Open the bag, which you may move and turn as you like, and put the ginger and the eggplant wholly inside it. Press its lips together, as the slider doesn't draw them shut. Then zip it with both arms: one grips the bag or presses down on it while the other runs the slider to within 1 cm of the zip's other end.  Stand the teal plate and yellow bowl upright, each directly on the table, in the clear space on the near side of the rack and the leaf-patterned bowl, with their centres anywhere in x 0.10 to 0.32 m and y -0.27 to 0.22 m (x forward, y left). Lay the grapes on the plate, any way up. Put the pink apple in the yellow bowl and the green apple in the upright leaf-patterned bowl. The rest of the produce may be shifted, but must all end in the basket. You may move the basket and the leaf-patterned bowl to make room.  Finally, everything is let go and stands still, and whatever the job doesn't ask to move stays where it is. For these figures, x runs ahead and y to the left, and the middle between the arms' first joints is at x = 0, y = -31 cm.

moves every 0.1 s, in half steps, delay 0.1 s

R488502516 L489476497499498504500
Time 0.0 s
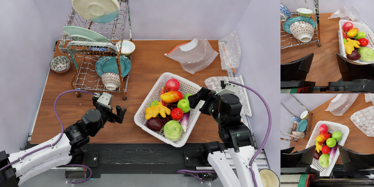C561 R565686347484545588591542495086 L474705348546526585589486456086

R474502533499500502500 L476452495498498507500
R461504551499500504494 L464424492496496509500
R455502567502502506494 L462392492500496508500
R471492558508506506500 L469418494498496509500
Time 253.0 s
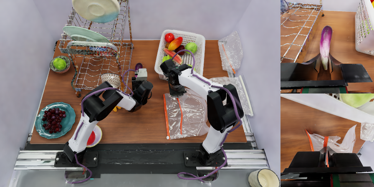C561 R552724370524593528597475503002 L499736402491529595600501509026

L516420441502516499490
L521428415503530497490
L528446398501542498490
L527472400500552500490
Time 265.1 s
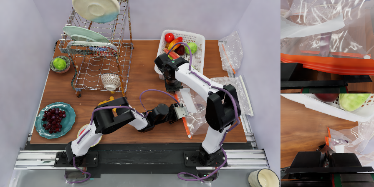C561 R547714370525592529596473502000 L558735352588527538533523408026

R517500495497500488500 L490508507
R510502499 L491508505
R502504501 L491506505
R499504502 L491506505
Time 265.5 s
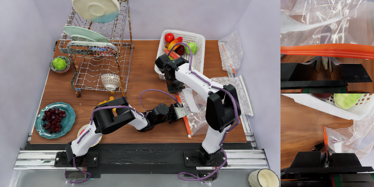C561 R550714369530591528595468503000 L558735352589527538532523408026

R495504504 L491508505
R495504504 L491506505
R495502504 L491506505
R495498504 L493506504
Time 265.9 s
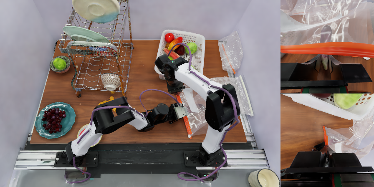C561 R550714369531591527594467503000 L558735352588527538532523408026

R495496504 L495506504
R495498504 L495506504
R495496504 L494506502
R495496504 L494506502
R495496504 L494506502
R497498503 L496506501
R497498503 L496506501
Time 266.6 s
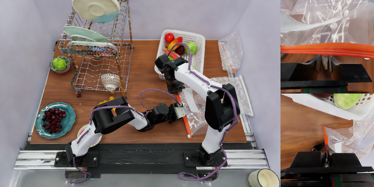C561 R550714370531591527594467503000 L558735352588528538532523408026

L496506501
L496506501
L498506501
L498506501
L498506501
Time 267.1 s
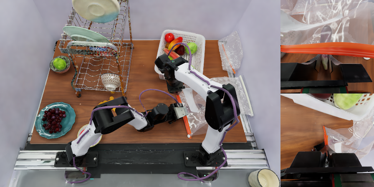C561 R550714370530591527595468503000 L557735352588527538532524408026

L499506502
L498504501
L498504501
L498504501
R500492500500498500514 L492502500499498502490
R500484500499498496508 L487500500499498504490
R502482499499498496507 L485500498498498507490
R507484496496494485525 L482498497498498507490
R514492490490490472528 L484494494496498507490
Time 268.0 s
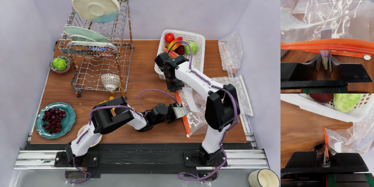C561 R548712372529591530595469502010 L556735353587528540534524409026

R517496487486486467521 L483494492496500507490
R519496488485482456531 L490494493497502505490
R523492485483478449530 L496494493
R521490488488482458521 L502494493
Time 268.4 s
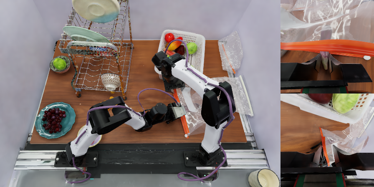C561 R549711372536589527592460507053 L553735353585532541534524409026

R521490488490488467500 L505494494
R525490484493492477500 L504494493
R521490488494494481500 L505494494
R516492489496494485500 L505492494
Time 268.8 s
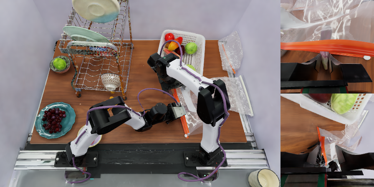C561 R549711372544586527587452512064 L553735353585532541534524409026

R514494490496494485500 L505494494
R510496491497496488500 L505494494
R507498494498496492500 L505494494
R503500497 L505494496
